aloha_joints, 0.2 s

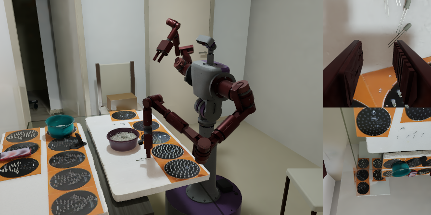R joints 131 24 -54 -116 135 109 -136, 189 -473 414, 59 6 -81, -1 100 6, 92. L joints 24 72 -32 -92 -66 113 -46, 493 251 44, -1 0 -100, -28 -96 0, 25. Camera 912 1606 832, -32 -88 -34, -94 34 0
[0.424, 1.249, -0.565, -1.605, -1.155, 1.972, -0.800, 0.27, 2.283, 0.421, -0.941, -2.028, 2.360, 1.905, -2.372, 1.00]

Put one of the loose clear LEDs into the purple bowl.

[0.383, 1.331, -0.516, -1.479, -1.139, 1.920, -0.717, 0.26, 2.283, 0.421, -0.941, -2.028, 2.360, 1.905, -2.372, 1.00]
